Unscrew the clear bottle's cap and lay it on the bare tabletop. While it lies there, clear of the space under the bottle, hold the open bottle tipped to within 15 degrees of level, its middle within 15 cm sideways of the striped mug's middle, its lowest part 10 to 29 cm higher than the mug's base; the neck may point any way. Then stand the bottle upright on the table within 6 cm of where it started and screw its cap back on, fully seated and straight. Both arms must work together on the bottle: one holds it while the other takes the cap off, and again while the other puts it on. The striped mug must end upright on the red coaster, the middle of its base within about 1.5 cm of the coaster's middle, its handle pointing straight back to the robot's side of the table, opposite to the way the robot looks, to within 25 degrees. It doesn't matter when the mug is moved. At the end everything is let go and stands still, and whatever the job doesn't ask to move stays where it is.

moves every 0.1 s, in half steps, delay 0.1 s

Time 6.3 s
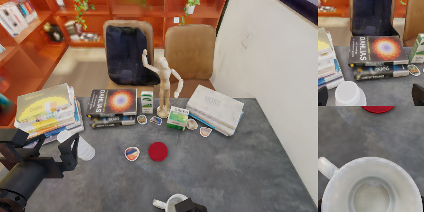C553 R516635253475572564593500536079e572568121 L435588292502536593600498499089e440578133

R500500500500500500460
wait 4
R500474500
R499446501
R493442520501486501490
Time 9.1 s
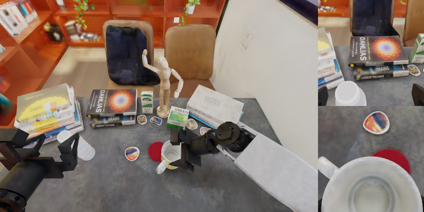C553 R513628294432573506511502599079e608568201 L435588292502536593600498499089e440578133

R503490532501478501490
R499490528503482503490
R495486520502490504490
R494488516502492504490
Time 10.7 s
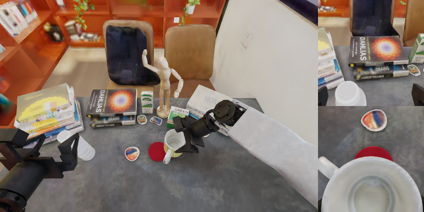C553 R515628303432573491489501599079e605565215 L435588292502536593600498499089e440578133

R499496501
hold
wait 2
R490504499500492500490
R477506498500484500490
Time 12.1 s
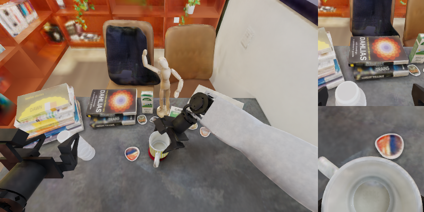C553 R501630302437572469456500590079e591566229 L435588292502536593600498499089e440578133

R487512499500494500490
R493510499
R500516500
R503520500
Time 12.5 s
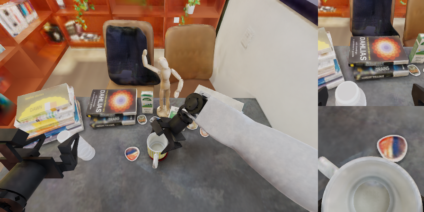C553 R499632302439572466452500588079e588567231 L435588292502536593600498499089e440578133

R501522499
R499520499
R499514499500500497514
R500510497500500497512
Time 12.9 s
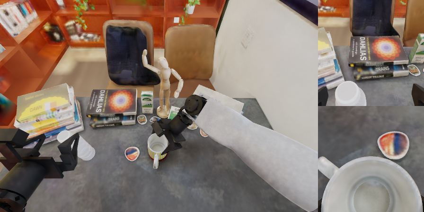C553 R499634302439572466452500588079e587567231 L435588292502536593600498499089e440578133

R503510497500500497511
R504512496500500497506
R505514494
R505514494
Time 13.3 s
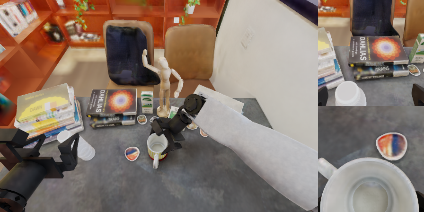C553 R499634303439572466452500588087e587567231 L435588292502536593600498499089e440578133

R504510496
R504508496
R503506497
R501504499
R501504499
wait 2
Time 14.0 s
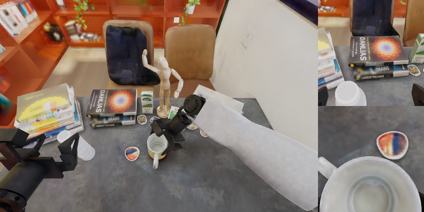C553 R499634302439572466452500588087e587567231 L435588292502536593600498499089e440578133

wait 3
R516476509 L497514497501498501500
R532452518 L494526492503498500500
R535432521499504501500 L492540488503496500500
R537422531501510501500 L489546485503494500500
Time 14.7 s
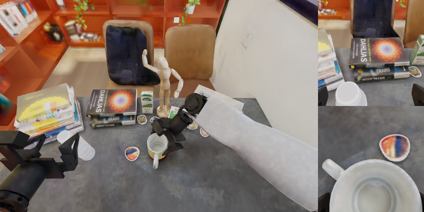C553 R501630302439571465451501587087e589566231 L435590292501534594600498500089e440577132

R524448519503506500500 L495530490e492494488
R484472494500510500494 L494530492501496501500e488494489
R451484477497518503494 L490532491504498501500
R436486467497518506495 L492538488504498501500
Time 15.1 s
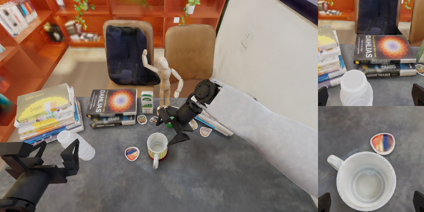C553 R503621306437572472459500591085e594564230 L432595290497531595600498503089e440576130

R433486464496516504491 L492544485501496501500
R432484468497520503491 L495542488503496500500
R426478471500522506494 L494540489503496500500
R452486479500512506500 L497528492
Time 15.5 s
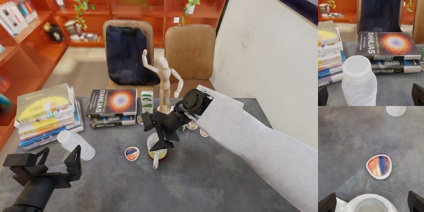C553 R490618300431570480473501596075e592568225 L431603288496528596600499505089e440575128

R452488479499510504494 L497528492501496501500e491498495
R444482485497518503494 L497532492504496501500e490498496
R428470484499522504495 L498542490504496501500
R445478480499510504500 L497532492
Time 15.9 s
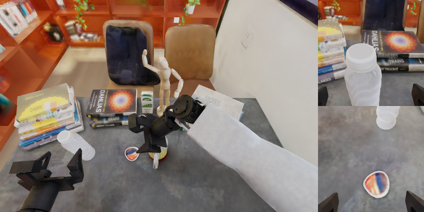C553 R480616298428569489485500599071e589572221 L430608287493525596600499508089e440575128

R447478484499510504500 L498528493
R446474494500518503500 L500528494503498500500
R435466495502522504500 L500538492504496501500
R447472487500512506500 L501530493
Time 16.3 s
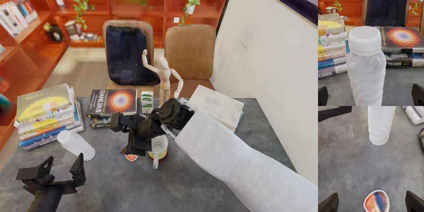C553 R470611296426568497496500600071e583575217 L429614286491524597600500509089e440575128

R446472489499512507500 L504526496503498500500e493502502
R443468497499518504500 L501528496506496500500e490502505
R435462498499522504500 L500540494
R446466492500510506500 L496530496
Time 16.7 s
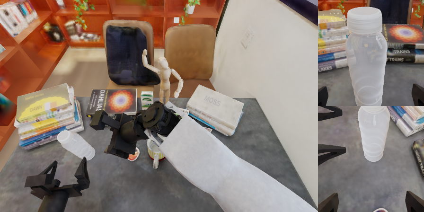C553 R460607296425566506508500600071e576579214 L429620284489521597599500512089e440575128

R444466490500510506500 L500520500503498500500
R450470498500516503500e443518476 L499514501
R449472500500518503500e439518472 L500518500503498500500
R444470487499512507500 L501518499501498501500
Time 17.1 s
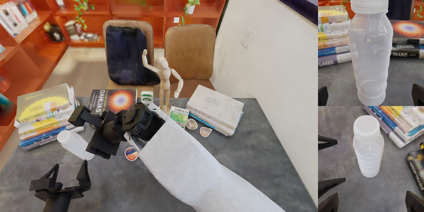C553 R450601296425565515519499598071e567582211 L428625283488520597599500513089e440576129

R463478488499506504500 L503510500
R477486496499506501500 L504510501e490502505
R482488502499506501500 L504510501503498500500e490502505
R482486502500506503500 L501510501
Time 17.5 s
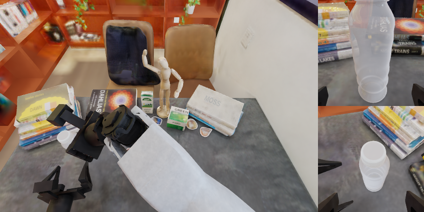C553 R443598294425563518524500597071e559584208 L429627283486519597599500514089e440576129

R479486497500506503500 L497508500
R483490498 L499506501
R486490498499504501500 L499506501
R486488501500504503500e474504487 L499506501501498501500
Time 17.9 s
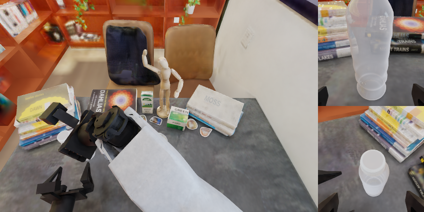C553 R440596294425562521527501596071e555584207 L429629283486519597599500514089e439576130

R484488499501504501500e471506485 L500506500
R487492496 L501504501
R493494496
hold
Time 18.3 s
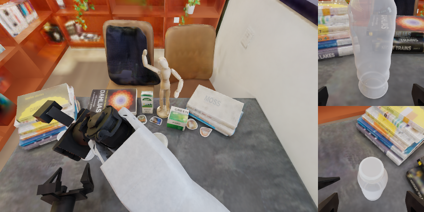C553 R438595294425562524530500595071e551585205 L428630282485518597599500515089e439576130

hold
hold
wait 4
R486512504 L498508520
R472524510 L496514540
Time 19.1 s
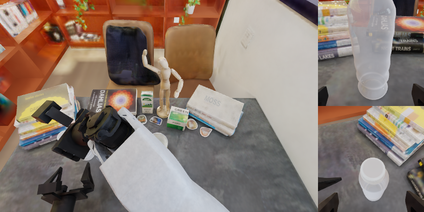C553 R437594294425562523530500596071e551585205 L428630283485518597599501515089e439577131

R461532513 L496514555
R458526514 L496508555
R464518513 L495508547
R472514513 L496510537
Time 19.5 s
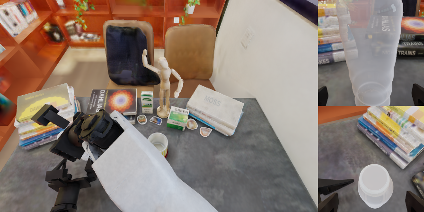C553 R431600296425562522529501596071e546585206 L427633292485517597599501516089e439580139

R482510511 L498508523
R485508508 L497506519
R483508507 L497506516
R483508507 L497506516
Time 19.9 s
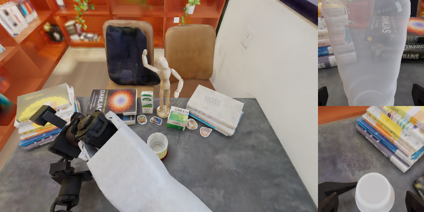C553 R428603297425562523530501596071e543584207 L427634297484517597599501516089e439582144

R485506505 L497502516
R486504506 L497504516
R486506506 L497506516
R489504506 L496504513
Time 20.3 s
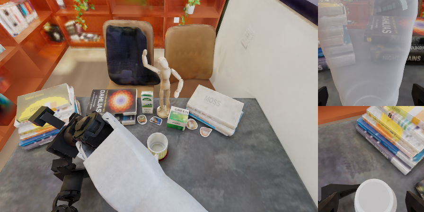C553 R426605298425562523529501596071e541584207 L427635300485517597599501516089e439583146

R492500503 L496500507501500499460e488502508
R495498503 L496500502501500499460e487500502
R496498504 L497502500500502500460
R497498503 L494502500499500501460
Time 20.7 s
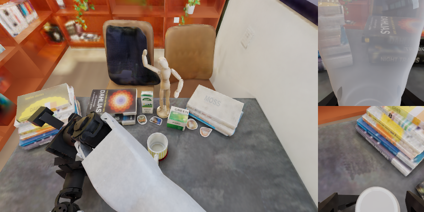C553 R425605298425562523529501596071e540584207 L427635301485517597599500515056e438584148

L493502499499500501460
L497500500500500500460
L499500499500500500460
hold
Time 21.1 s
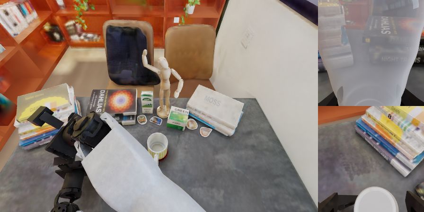C553 R425605298425562523530500596071e540584207 L427635301485517597599500515056e438584148

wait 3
R503500503
R506498505
R504498504500500500460
R503500503500500500460
R503502500497500500460
R503502500497500500461
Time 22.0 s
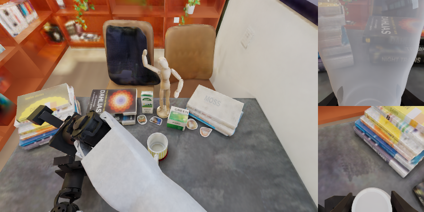C553 R425605299425562524530500595040e540584208 L427635301485517597599500515056e438584148

R503502500499500499461
R503502500500500500462
R503502500500492500490 L501500501500508500490
R501502499500484500490 L501500501500518500490
